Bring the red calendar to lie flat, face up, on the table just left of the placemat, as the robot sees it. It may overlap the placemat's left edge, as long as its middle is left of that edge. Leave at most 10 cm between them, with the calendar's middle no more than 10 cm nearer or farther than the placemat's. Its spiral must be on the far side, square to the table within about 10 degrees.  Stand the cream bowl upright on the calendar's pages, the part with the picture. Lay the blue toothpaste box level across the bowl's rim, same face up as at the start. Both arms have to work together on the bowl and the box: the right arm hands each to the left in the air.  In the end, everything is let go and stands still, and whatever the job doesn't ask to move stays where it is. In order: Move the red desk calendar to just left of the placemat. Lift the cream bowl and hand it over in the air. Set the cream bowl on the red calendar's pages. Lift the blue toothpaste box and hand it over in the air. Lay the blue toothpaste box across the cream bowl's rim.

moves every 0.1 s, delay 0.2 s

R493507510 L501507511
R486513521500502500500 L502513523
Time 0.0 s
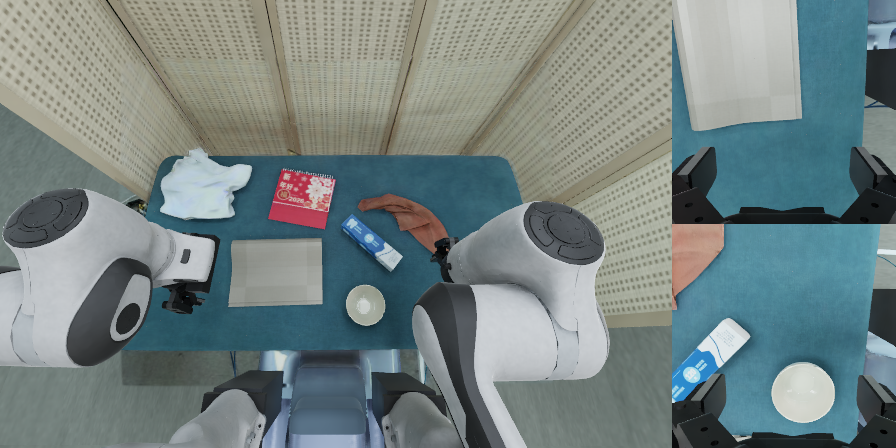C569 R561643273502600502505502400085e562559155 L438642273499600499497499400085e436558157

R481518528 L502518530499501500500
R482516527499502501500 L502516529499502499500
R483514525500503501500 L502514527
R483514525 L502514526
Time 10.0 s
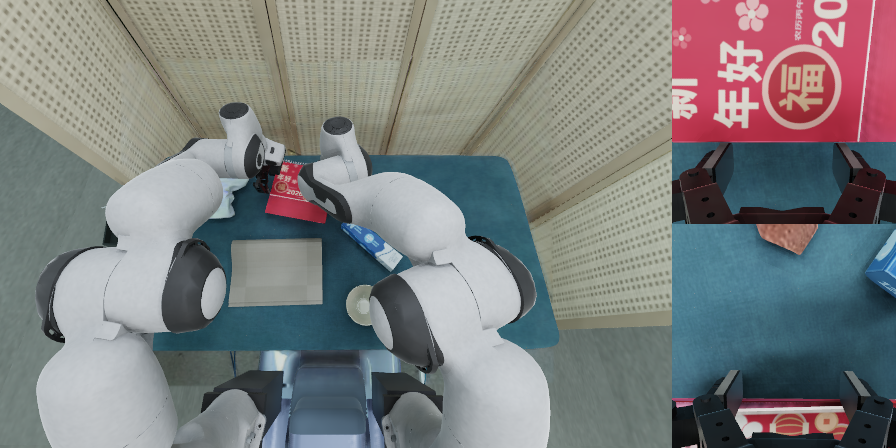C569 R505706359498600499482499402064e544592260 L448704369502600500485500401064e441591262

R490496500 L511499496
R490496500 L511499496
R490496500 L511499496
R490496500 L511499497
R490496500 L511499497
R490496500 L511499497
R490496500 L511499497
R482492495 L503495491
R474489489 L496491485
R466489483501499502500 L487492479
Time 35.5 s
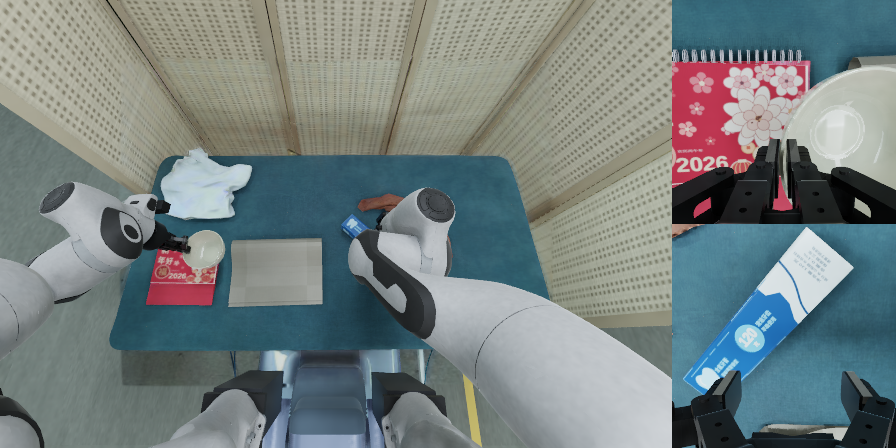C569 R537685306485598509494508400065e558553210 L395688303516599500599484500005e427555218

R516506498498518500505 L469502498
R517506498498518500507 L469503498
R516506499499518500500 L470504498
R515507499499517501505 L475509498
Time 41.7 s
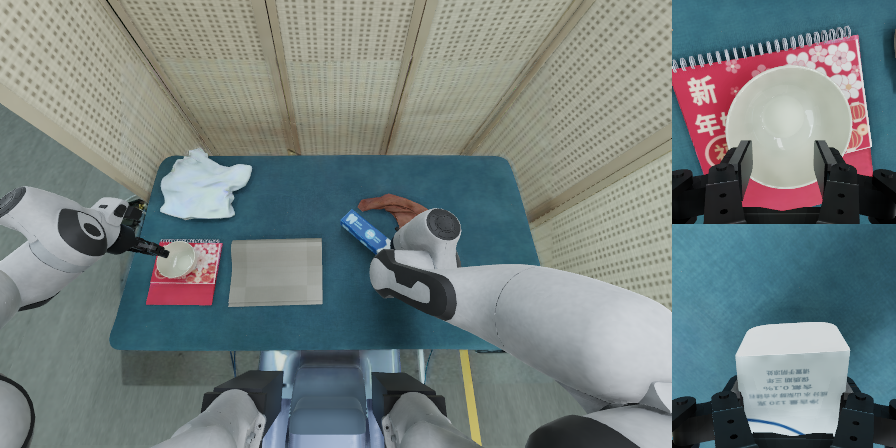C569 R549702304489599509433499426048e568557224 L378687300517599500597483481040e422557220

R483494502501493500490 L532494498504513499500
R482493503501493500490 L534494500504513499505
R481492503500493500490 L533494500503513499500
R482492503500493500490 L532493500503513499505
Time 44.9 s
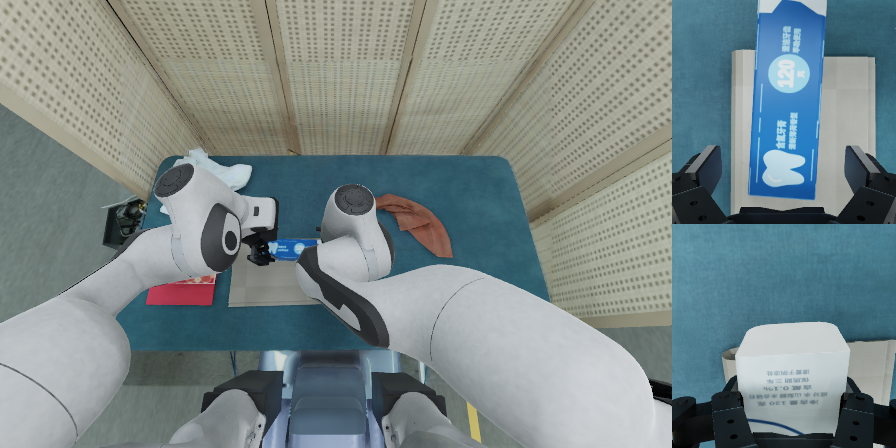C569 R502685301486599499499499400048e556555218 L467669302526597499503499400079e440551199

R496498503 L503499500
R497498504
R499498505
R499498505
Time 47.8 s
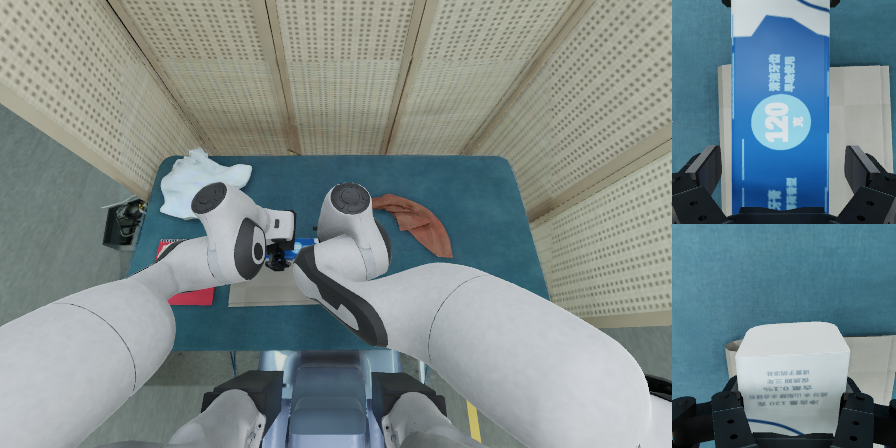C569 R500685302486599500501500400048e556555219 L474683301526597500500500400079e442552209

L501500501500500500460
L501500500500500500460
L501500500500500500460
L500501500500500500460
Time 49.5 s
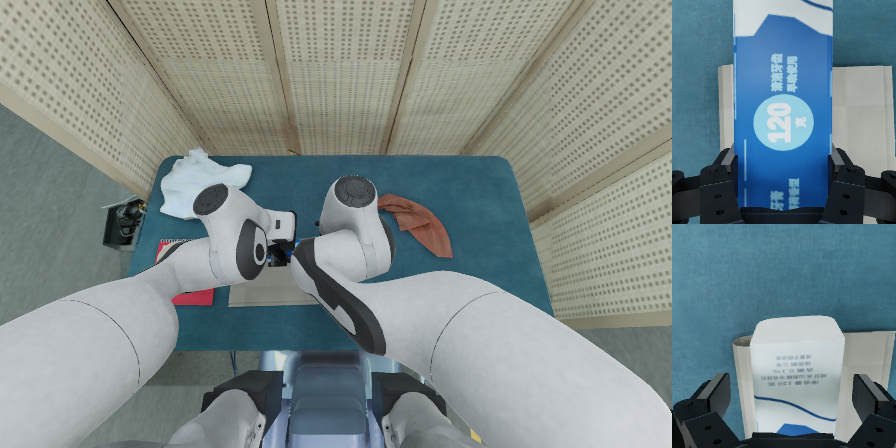C569 R501677302486599500500500400079e555554213 L474683302526597500500500400047e442552210

R512483499 L486499500
R510486497 L471499500
R510496496 L462500499
R512498498 L465500498
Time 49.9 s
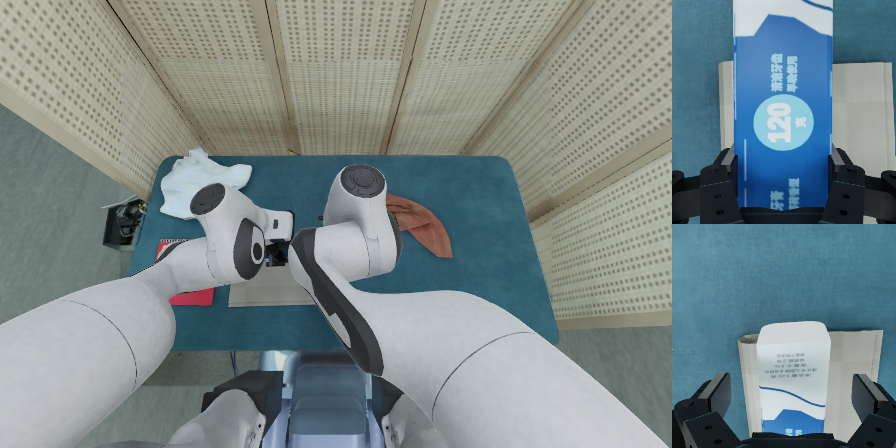C569 R504670302486599500500500400078e552552206 L471683302526597500500500400047e442552209

R513496498 L469500499
R511495497 L467500499
R512496497 L465500499
R512496497 L466500499
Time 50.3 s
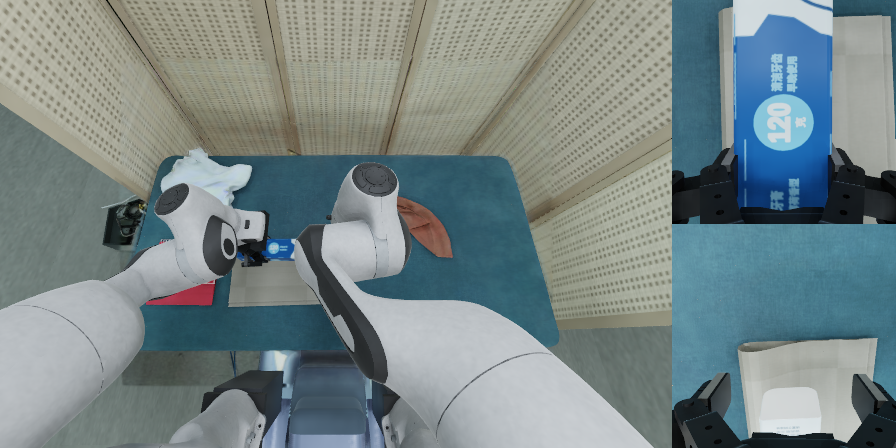C569 R508669301486599500500500400078e551552202 L458683301526597500500500400047e439552208

R512496497 L467499499
R512496497 L467499500
R512496497 L467499500
R512496497 L467500500
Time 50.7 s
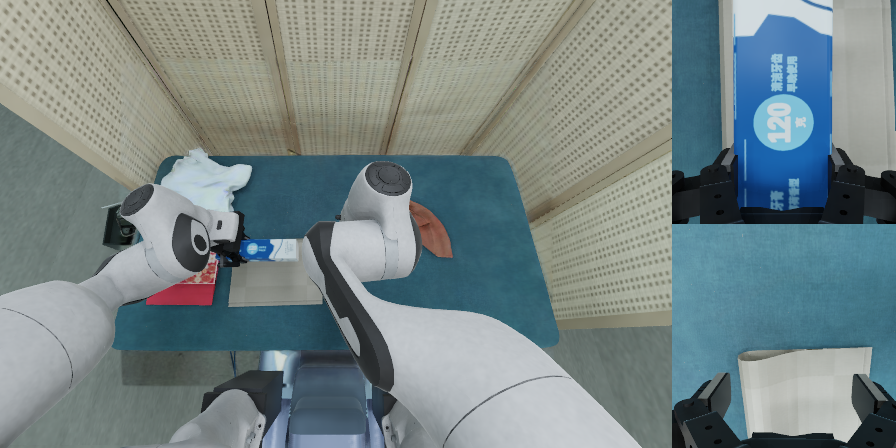C569 R513666301486599500500500400078e550551198 L441683301526597500501500400047e437552207

R512495497 L466501500
R512496497 L466501501
R512496497 L467501501
R511496497 L467501500
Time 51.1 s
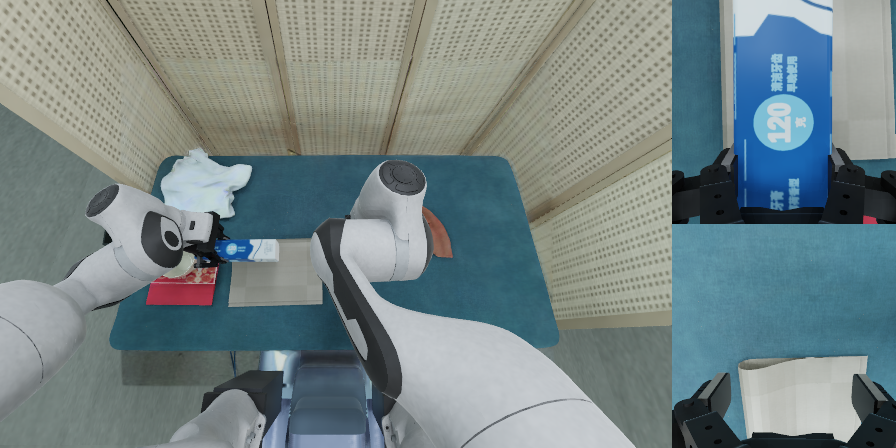C569 R518665300486599500500500400078e550551195 L427683300526597500501500400047e434552208

R511495497 L466501500
R512495497 L466500501
R512496497 L467500501
R512497497 L467501500
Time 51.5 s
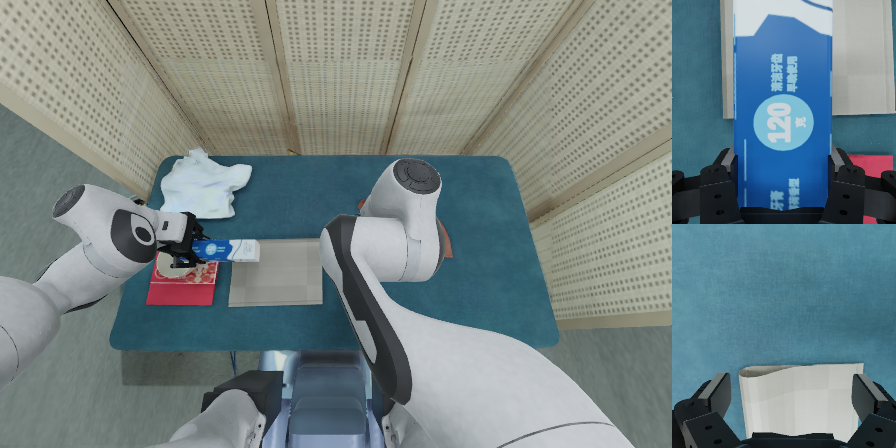C569 R523663300486599500500500400078e549551193 L412682300526597500501500400047e431553210

R512496497 L466501500
R512496497 L466501501
R512495497500500500505 L466501501
R511496497500499500505 L467501501
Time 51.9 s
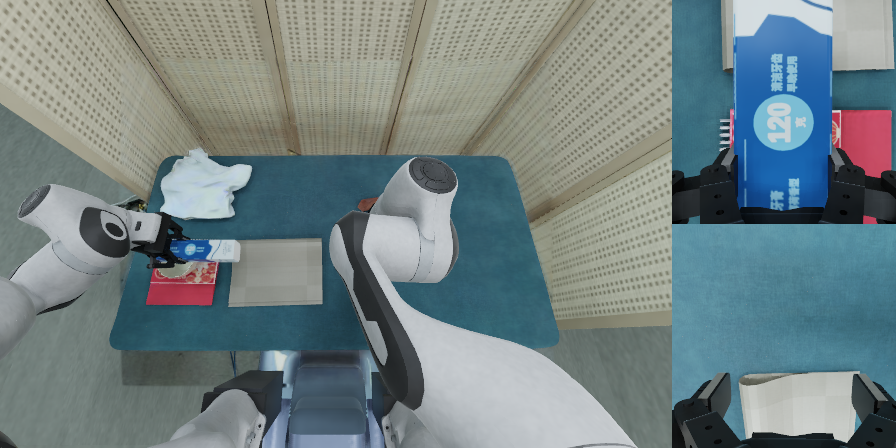C569 R527661299486599500500500400078e549551191 L400682300526597500501500400047e428554213

R511496497 L466501500
R511496497 L466500500
R512496498 L471505500
R512495497 L475509501
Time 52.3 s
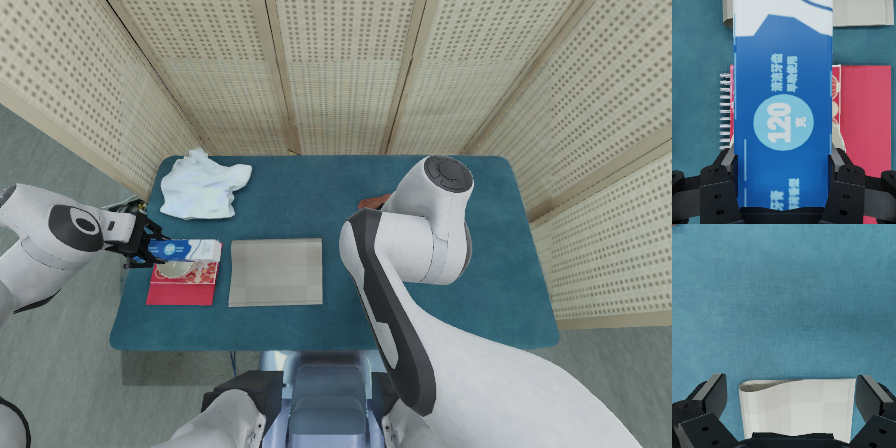C569 R532659298486599500501500400083e548551188 L386682300526597501501500400047e424555217

R511496497 L484517501
R509497497 L489519502
R507498498 L494517501
R507498498 L496513502
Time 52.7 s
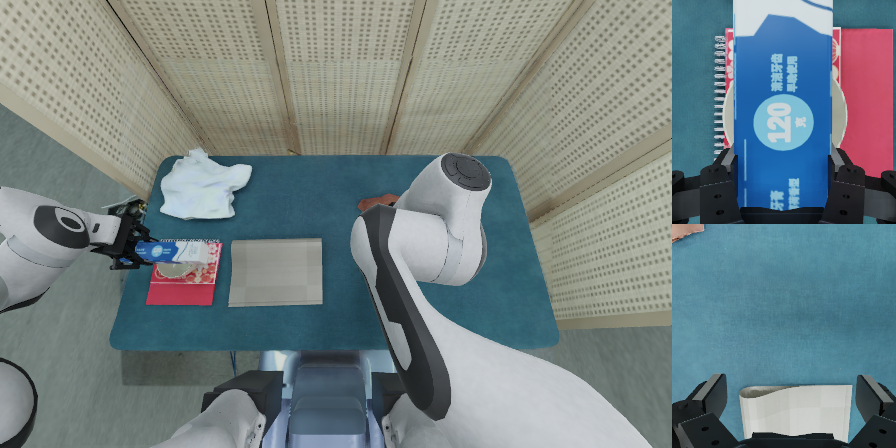C569 R537657298486599500501500400083e548552187 L374687299526597500500500400047e420558223

R507497498 L497510502
R507498498 L497510501
R506498498 L498509501
R506498498 L499507501
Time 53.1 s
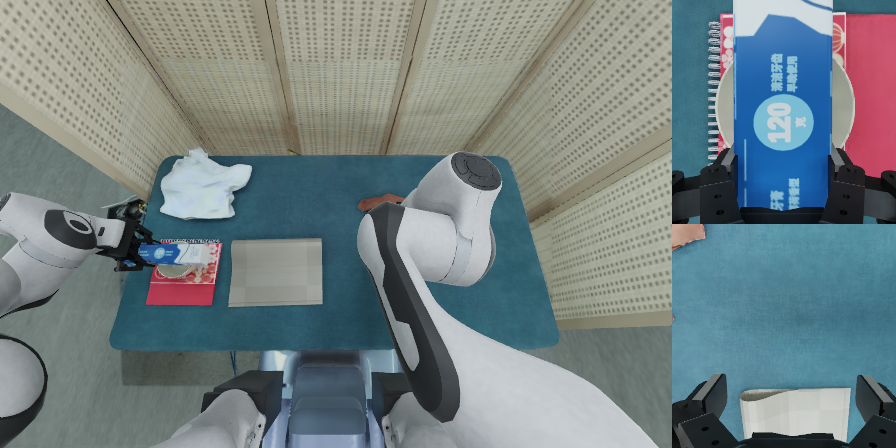C569 R540656298486599500501500400083e548552186 L373692299526597500500500400047e419560226

R507498497 L500506502
R508498497 L500507501
R506499498 L500506501
R503499499 L499503501
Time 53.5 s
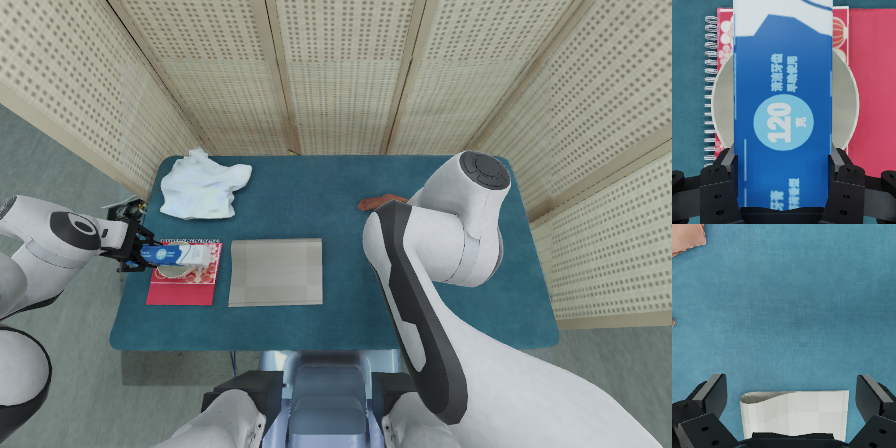C569 R541655297486599500501500400083e548552185 L373694299526597500500500400047e418561228

L500502501
L500502501
L500502500
L500502500
L500502500
L500502500
L500502500
L500502500
L500502500
L500502500
L500502500
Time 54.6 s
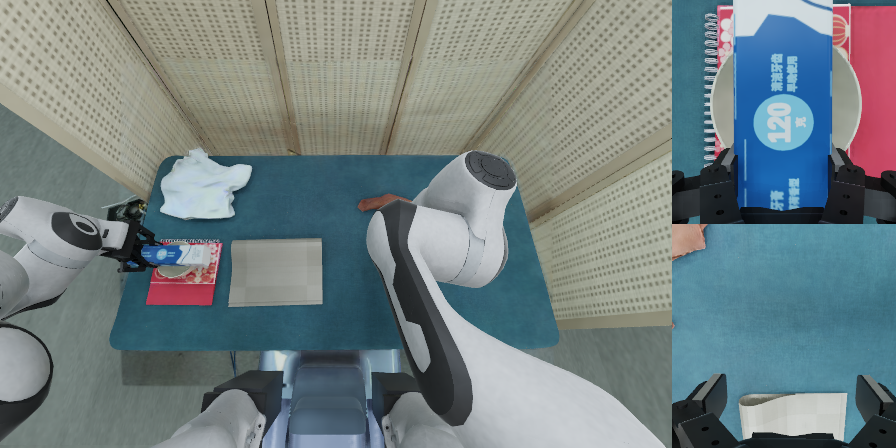C569 R543655297486599500501500400083e548552185 L372695300526597500500500400047e418562228

L500502500
L500502500499500500532
L500502500499500500532
L501502500500500500532
L500500500500500500524
L500497500500500500515
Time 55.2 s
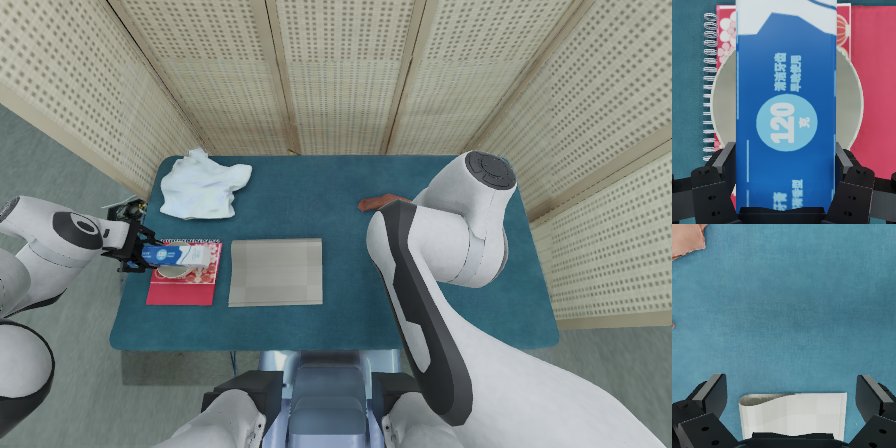C569 R543655297486599500501500400083e548552185 L372695300526597499500499400055e418562229

L500498499500500500506
L497490499
L495481499
L493472500
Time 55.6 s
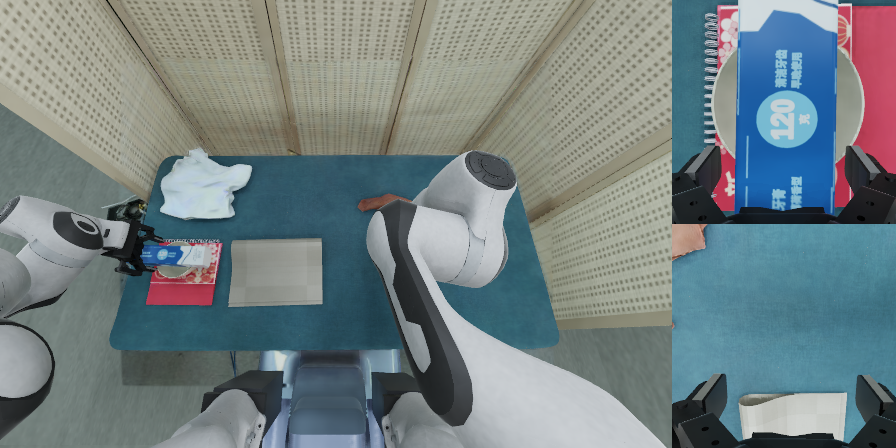C569 R543655297486599500501500400083e548552185 L372695300526597500500500400079e418562228

L492470500
L491468500
L491465499
L491462499499500500506
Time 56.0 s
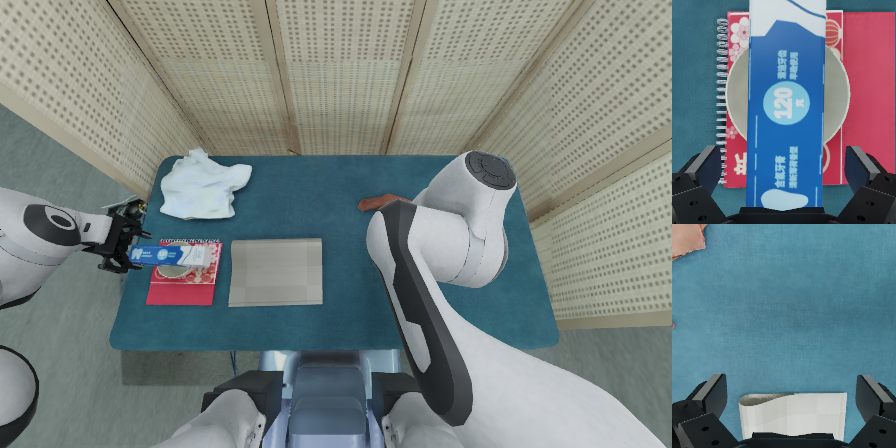C569 R543655297486599500501500400083e548552185 L370686300526597500500500400079e419559224

L490463499499500500506
L494480500
L499495500
L502505500
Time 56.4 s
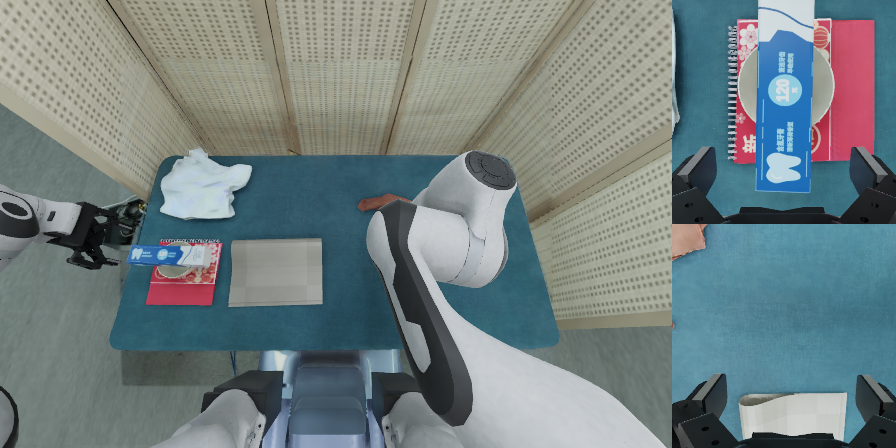C569 R543655297486599500501500400083e548552185 L366670300526597500500500400085e420557218

L500502502
hold
hold
hold
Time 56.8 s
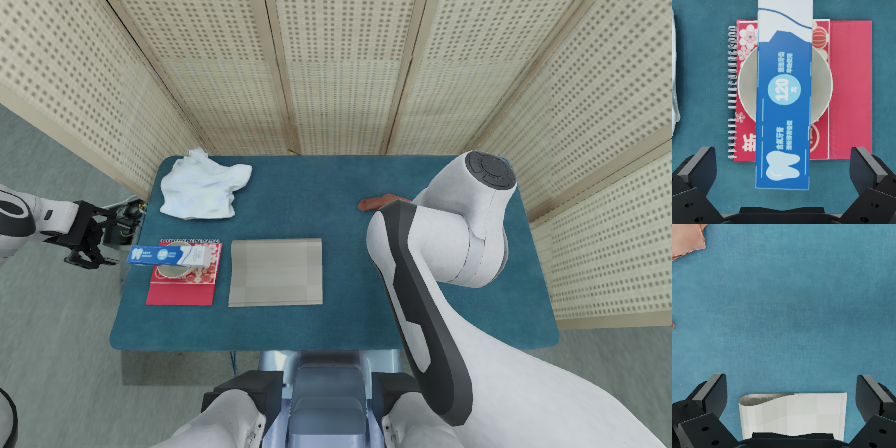C569 R543655297486599500501500400083e548552185 L365669300526597499500499400085e420556218

hold
hold
hold
hold
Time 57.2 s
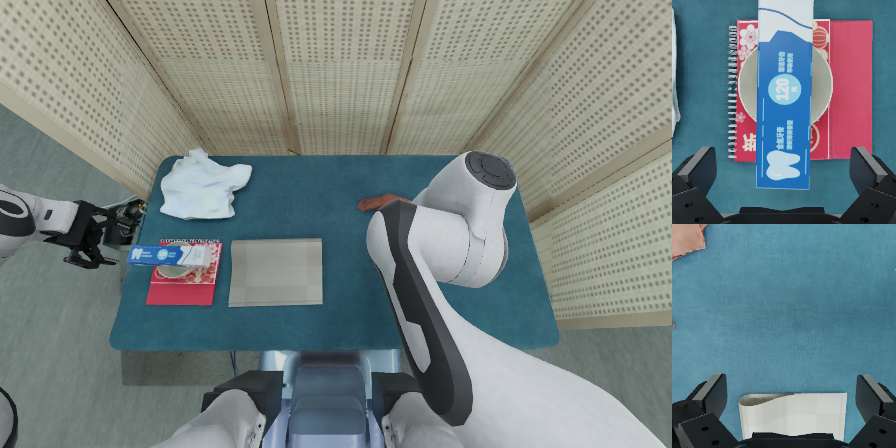C569 R543655297486599500501500400083e548552185 L365669300526597499500499400085e420556218

hold
hold
hold
hold
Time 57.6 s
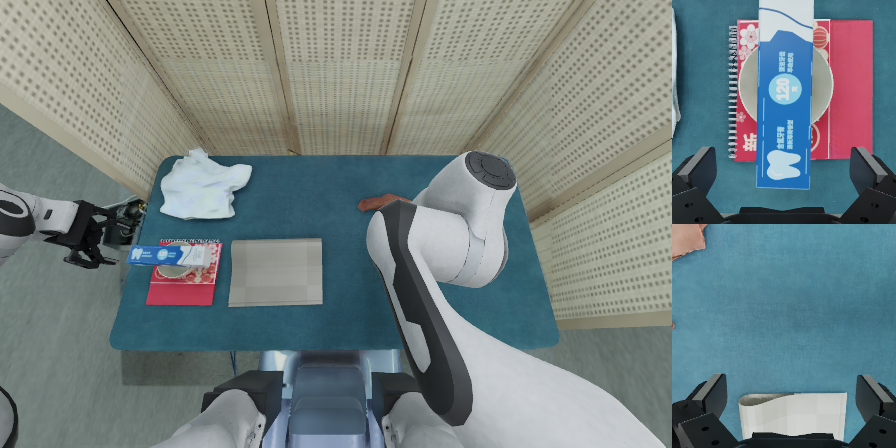C569 R543655297486599500501500400083e548552185 L365669300526597499500499400085e420557218

hold
hold
hold
hold
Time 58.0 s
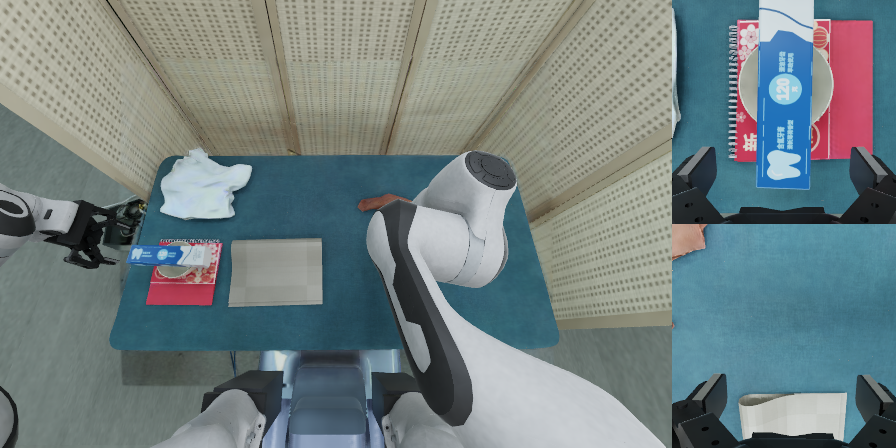C569 R543655297486599500501500400083e548552185 L365669300526597499500499400085e420557218

done
